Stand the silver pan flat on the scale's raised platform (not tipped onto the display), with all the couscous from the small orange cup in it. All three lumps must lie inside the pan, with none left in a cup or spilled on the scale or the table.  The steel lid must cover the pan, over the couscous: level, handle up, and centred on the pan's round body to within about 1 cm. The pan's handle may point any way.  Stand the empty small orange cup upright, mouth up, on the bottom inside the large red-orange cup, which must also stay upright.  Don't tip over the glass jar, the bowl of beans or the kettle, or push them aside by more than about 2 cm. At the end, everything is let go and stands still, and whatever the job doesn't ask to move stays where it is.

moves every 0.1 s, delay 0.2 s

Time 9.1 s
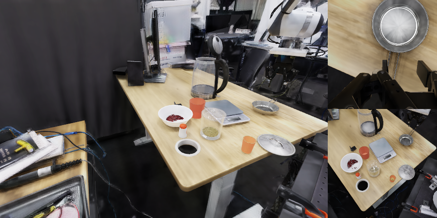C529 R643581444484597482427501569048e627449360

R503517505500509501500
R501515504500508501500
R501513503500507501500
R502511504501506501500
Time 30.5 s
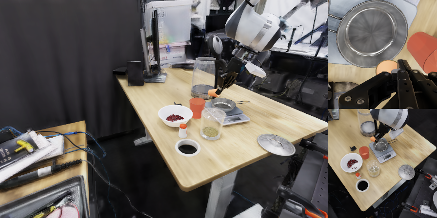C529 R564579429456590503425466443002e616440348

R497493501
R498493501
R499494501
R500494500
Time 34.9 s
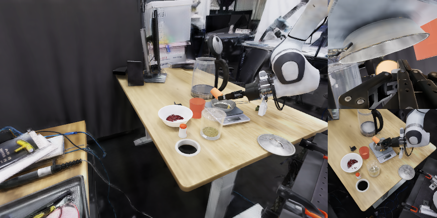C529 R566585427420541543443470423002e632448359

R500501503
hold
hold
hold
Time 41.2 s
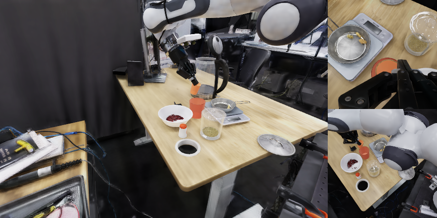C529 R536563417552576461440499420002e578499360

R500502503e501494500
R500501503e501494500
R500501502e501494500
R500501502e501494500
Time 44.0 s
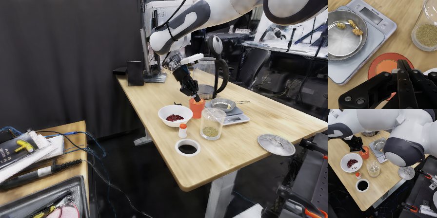C529 R540583415551576461440499420002e578490358

R501514501
R501515500
R502514501
R501511501
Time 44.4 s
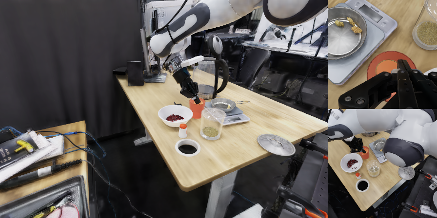C529 R540585415551576461441499420002e578490359

R501508502
R500506502
R500505503
R500505503
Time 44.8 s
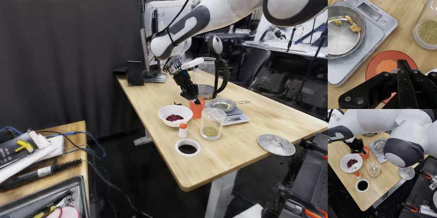C529 R540587415551576461441499420002e578490359

R500505503
R500504503
R500502503
R500500503
R500499503
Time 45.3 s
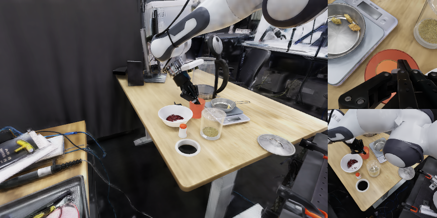C529 R540588414552576461440499420002e578491359

R499499502
hold
hold
hold
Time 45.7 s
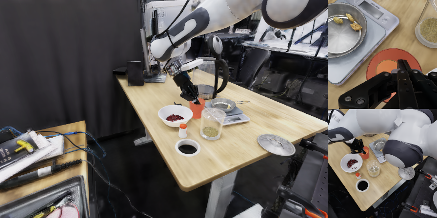C529 R540588415552577462441500420002e577491358

hold
hold
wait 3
R500499499499500500514
R500499499499500500511
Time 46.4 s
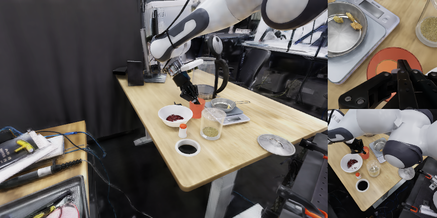C529 R540589415552577462441501419002e577492358

R501499499499500500509
hold
hold
hold
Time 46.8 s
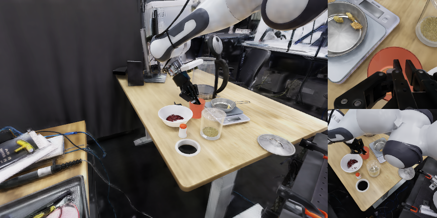C529 R540588415552577462441501419013e577492358

hold
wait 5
R499489500
R499479500
R499464500
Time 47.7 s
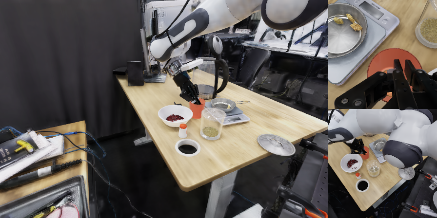C529 R541588415552576462441500419012e577492358

R500453500
R509452493502503503500
R515460488503505505500
R529464476505508507500
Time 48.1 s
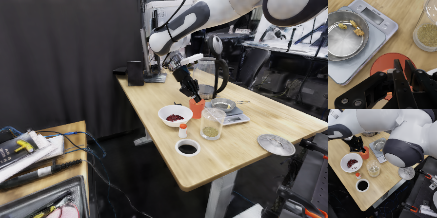C529 R540581416552576462441500419012e578488358

R529475474504508507500
R537482465505510507500
R542489458506512507500
R546493453508513508500
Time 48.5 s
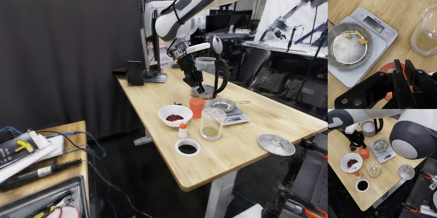C529 R544571416546581462437499422012e582472355

R538494458507510506500
R539495456508510506513
R539497456509511507513
R542500454510513508510
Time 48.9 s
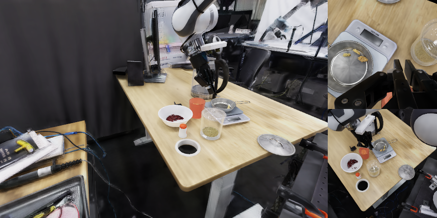C529 R554570409537585462431499428014e590455348

R534499460509510507500
R535499460509510507500
R535501459510511507500
R538503457511512508500
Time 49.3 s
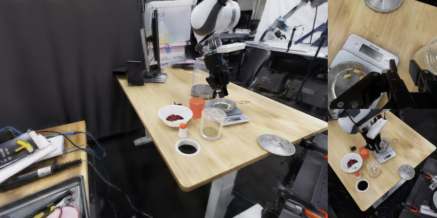C529 R563571401529589465425499434026e598443341

R531502463509510506500
R533502462510510507500
R533504462511511507500
R536507459512512507500
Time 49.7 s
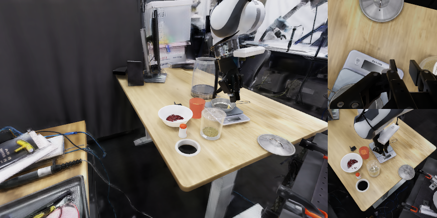C529 R573573394522593469419499441026e606435334

R529504464510509506500
R530505463510509506500
R530506464510509506500
R534509461511510506500
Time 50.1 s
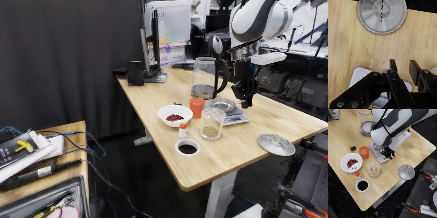C529 R582576387515596475414500448026e613430327

R527506467509508505500
R527508466507506504500
R526509467505503503500
R527511468504502502500
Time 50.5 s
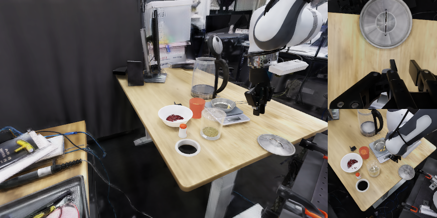C529 R590580380510598481411500455026e619427322

R525511471503501502500
R520511475503500502500
R515510480503499502500
R511509483503499502500
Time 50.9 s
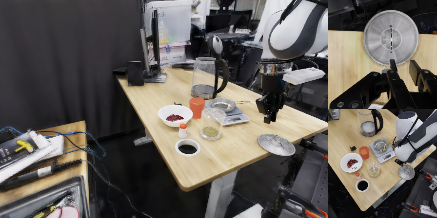C529 R597584373509598481409500458026e621426321

R509509486503498502500
R508509488503498502500
R508509489502498502500
R508509490
